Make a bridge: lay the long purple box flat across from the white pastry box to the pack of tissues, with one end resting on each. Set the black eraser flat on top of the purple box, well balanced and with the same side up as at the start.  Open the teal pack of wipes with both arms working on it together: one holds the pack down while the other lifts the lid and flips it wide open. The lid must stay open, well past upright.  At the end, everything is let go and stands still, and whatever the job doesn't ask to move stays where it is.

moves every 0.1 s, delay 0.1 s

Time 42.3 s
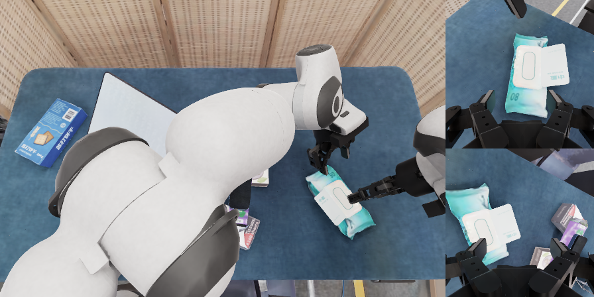C568 R581668290453588488417452473085e560546210 L577682315537582456420504440073e480578264

R502491494498501498500 L480475489497500504508
R502491494498501498500 L480475490498501504500
R502492496 L480476490498501504500
R501494497 L481478489498501504500
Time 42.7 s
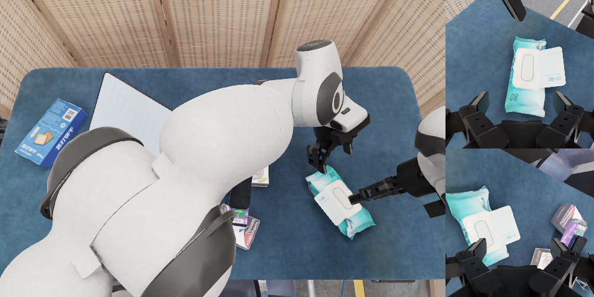C568 R581667289454588487416452474085e560546210 L576679316537582456420503440085e479576264

R500497498 L482481489498500504500
L482483489497500504500
L483485489497500504500
R499502499 L483486489497501504500
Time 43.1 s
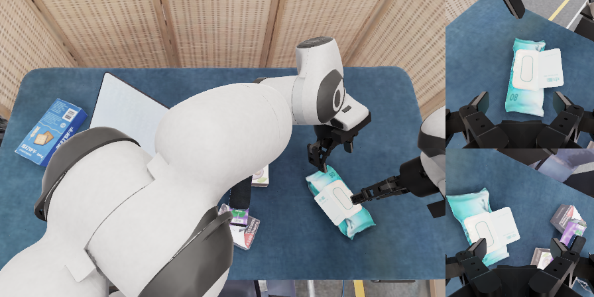C568 R582665289455588487415453475085e559546208 L575677316537582456420503439085e478575263

R499503499 L483486489498501504500
R499503499 L483486489498501504500
R499503499 L486486491498500503500
R499502500 L490489494
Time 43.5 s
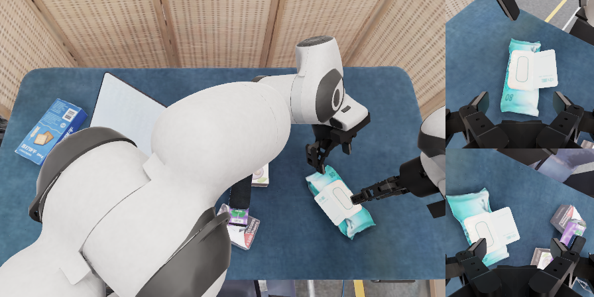C568 R582665288455588487415453475085e559546208 L573676314535582454420501440085e477574262

R500502500 L494494497
L498499499
L500503500
L502504501
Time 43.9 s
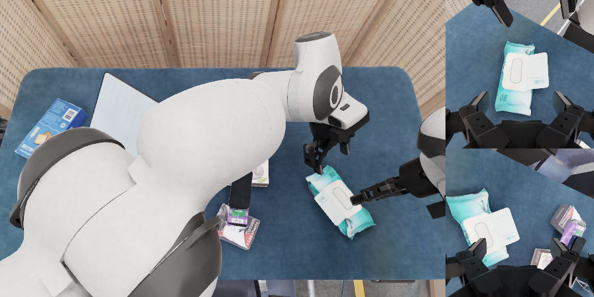C568 R581665288455588487415453475085e559546208 L571673312534582454420499440085e475572261

L503503501
L503502502
L504502502
L504502502
L504502502
L504502502
L504501502
L504501502
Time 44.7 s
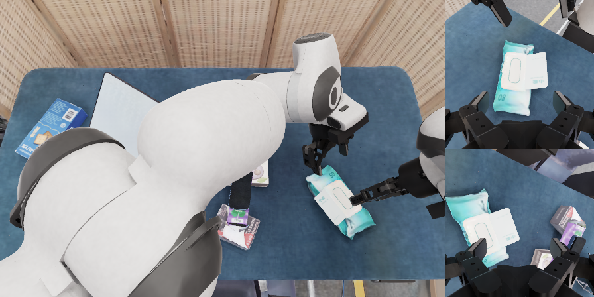C568 R581666288454588487416453475085e559546208 L570674312534582453420499440085e475572261

L504500503
L504500503
L503500502
hold
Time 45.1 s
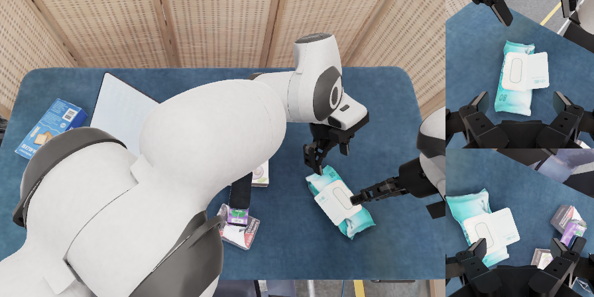C568 R582666288455588487415453475085e559546208 L571674313534582453420499440085e476572261

hold
hold
hold
hold
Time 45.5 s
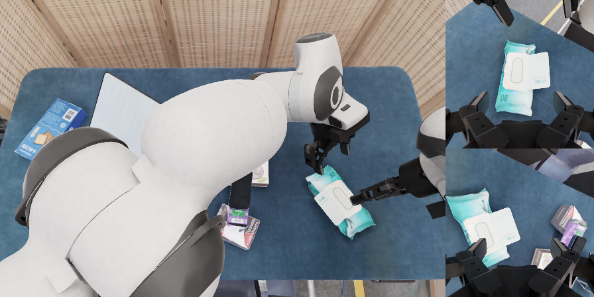C568 R582666288455588487415453475085e559546208 L571674313534582454420499440085e476572262

hold
hold
hold
hold
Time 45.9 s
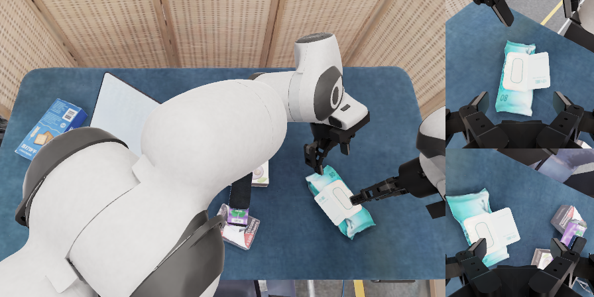C568 R582666288455588487415453475085e559546208 L571674313534582454420499440085e476572262

hold
hold
hold
hold
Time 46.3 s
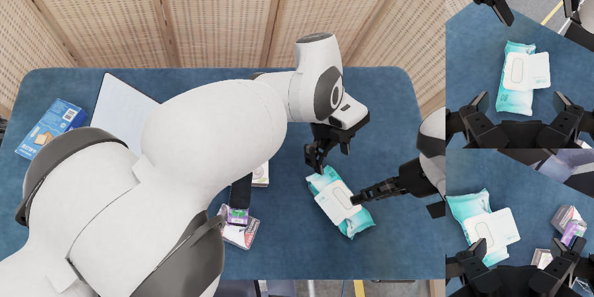C568 R582666288455588487415453475085e559546208 L571674313534582454420499440085e476572262

hold
hold
hold
hold
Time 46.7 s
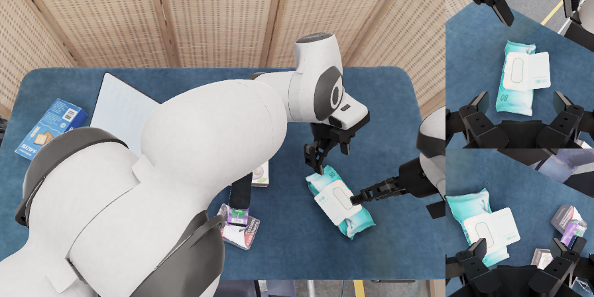C568 R582666288455588487415453475085e559546208 L571674313534582454420499440085e476572262

done
